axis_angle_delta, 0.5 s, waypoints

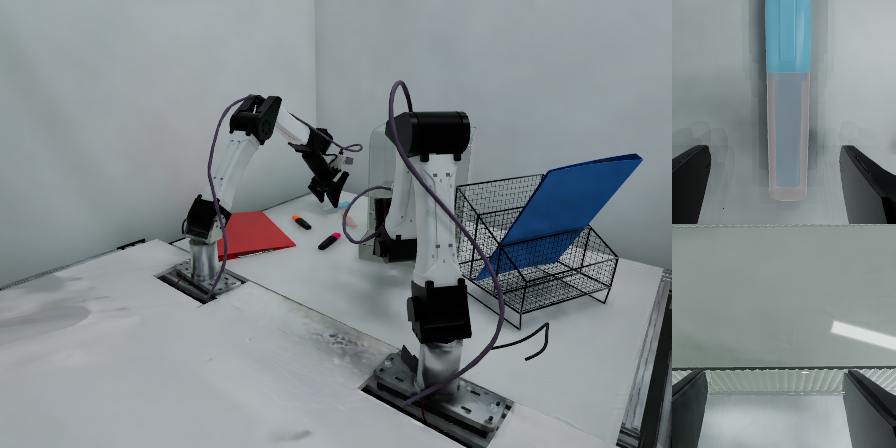R 319 -49 64, 91 31 -26, 32 -95 -1, 66. L 551 376 38, 58 -7 -81, -14 -99 -1, 62. Camera -548 -538 516, 72 58 -37, 63 -78 0

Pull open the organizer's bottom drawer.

right position: 0.0 -0.4 -0.5; rotation: -0.68 0.42 -0.60 1.5; gripper: 5.5
left position: -0.4 -0.2 -4.2; rotation: -0.24 0.93 0.26 2.0; gripper: 6.2
